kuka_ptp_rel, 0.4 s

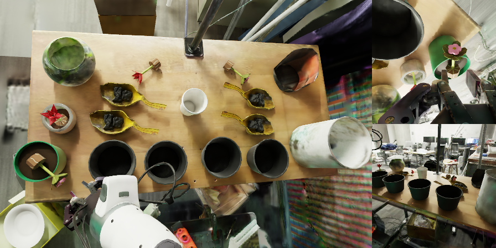R joints 47 -22 -5 -153 37 160 -31, 375 349 217, 23 53 -82, -68 69 26, 27. Camera 444 211 842, 16 -21 -97, -2 -98 21

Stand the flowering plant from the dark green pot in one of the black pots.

PTP_REL {A1 4.86, A2 4.36, A3 -2.22, A4 3.11, A5 7.07, A6 2.57, A7 -6.50}
